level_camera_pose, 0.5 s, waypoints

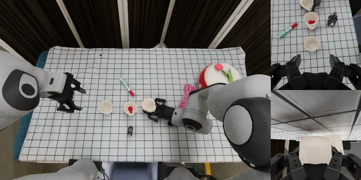R 78 812 206, -85 34 39, -42 1 -91, 56. L -227 605 182, 42 91 -3, -9 0 -100, 64. Camera 853, 1 94 35, 100 -1 0
R519703301415534539458501409056 L443651295542591497491500400064

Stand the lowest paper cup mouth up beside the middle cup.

R519703301415535539458501409056 L443651296541591496491500400064
